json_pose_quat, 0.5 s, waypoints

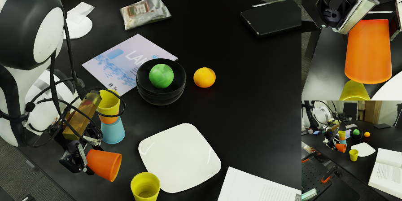R 418 124 83, 21 -50 -84, 92 39 0, 63. Camera 103 -364 958, 50 45 -74, 67 -74 0
{"arm": {"position": [0.418, 0.124, 0.083], "rotation": [0.237, 0.530, 0.799, -0.156], "gripper": 0.063}}

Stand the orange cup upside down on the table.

{"arm": {"position": [0.411, 0.124, 0.093], "rotation": [0.037, 0.446, 0.894, -0.021], "gripper": 0.024}}
